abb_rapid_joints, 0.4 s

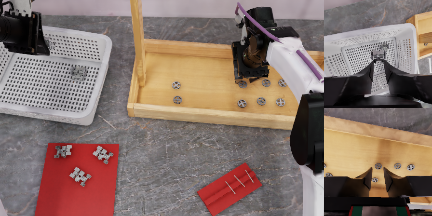R joints 9 135 115 -47 3 3, 514 -219 35, 39 4 -92, 11 -99 1, 36. L joints 9 123 114 -48 23 15, 517 331 142, 54 -31 -78, -27 -94 19, 31. Camera -23 -3 841, 47 2 -88, 3 -100 0
T_ROB_R: MoveAbsJ [8.9,135.5,115.1,-46.9,3.3,3.1], vmax, fine, tool0;
T_ROB_R: g_MoveTo 35.9;
T_ROB_L: MoveAbsJ [9.3,123.2,114.4,-48.3,23.3,14.9], vmax, fine, tool0;
T_ROB_L: g_MoveTo 31.1;

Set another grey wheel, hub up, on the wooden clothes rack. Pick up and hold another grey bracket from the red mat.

T_ROB_R: g_MoveTo 36.5;
T_ROB_L: MoveAbsJ [6.9,125.2,105.0,-39.1,16.5,22.5], vmax, fine, tool0;
T_ROB_L: g_MoveTo 0.0;
